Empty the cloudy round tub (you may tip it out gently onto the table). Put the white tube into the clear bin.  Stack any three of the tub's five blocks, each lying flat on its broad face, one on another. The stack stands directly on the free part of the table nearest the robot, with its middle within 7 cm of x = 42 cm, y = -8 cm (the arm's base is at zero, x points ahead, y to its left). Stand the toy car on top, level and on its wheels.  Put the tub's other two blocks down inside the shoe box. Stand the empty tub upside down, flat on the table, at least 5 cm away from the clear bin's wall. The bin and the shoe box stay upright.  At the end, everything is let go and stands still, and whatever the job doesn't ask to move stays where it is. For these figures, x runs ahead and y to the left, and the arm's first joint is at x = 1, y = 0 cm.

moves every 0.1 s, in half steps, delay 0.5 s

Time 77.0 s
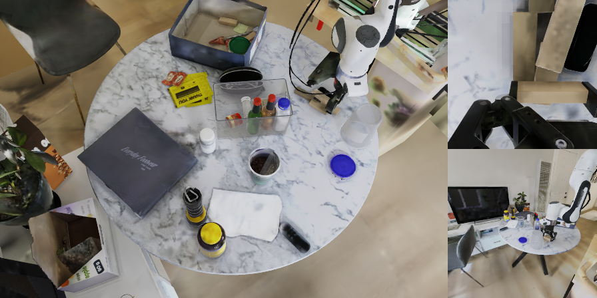C563 R602768431500600499562500578073e612607487

R466336548507496510490
R446378571509496510490
R432422587509496510490
R425456590510498508490
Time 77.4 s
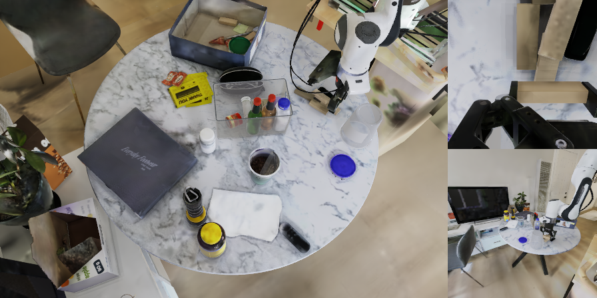C563 R603761428504600497563500578073e614603491

R445478567506498504490
R445486557
R441490553
R431492559
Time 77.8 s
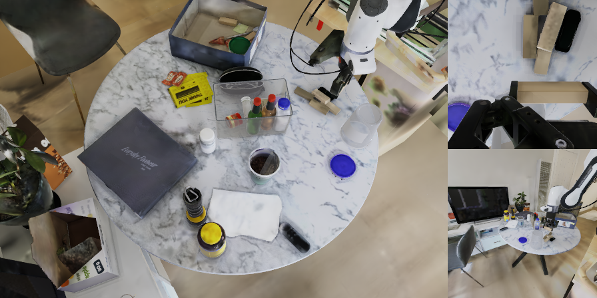C563 R598740431503600497562501578073e627590502

R442492547
R433492549
R427492548
R419492552
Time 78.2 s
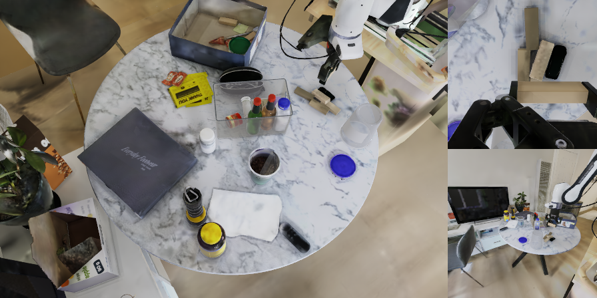C563 R588737441501600498562501578073e633587505

R432494541
R430496542
R428498544
R417500552
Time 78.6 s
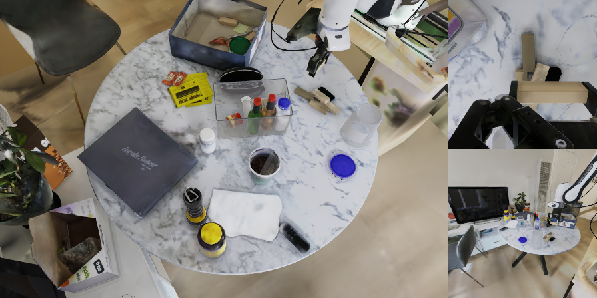C563 R580737449500600499562501579073e632587508

R432500541
R428502542
R426502544
R415502552
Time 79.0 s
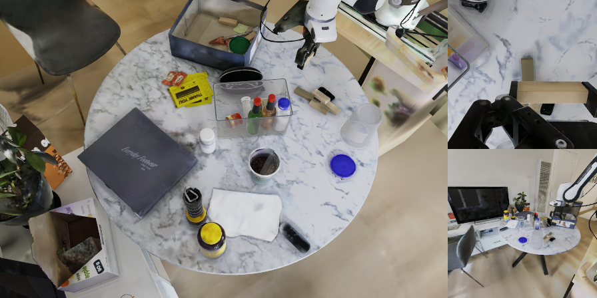C563 R571736456499600499562501578073e630587510

R428502544
R426504546e463520516
R423504548e463522516
R417504554
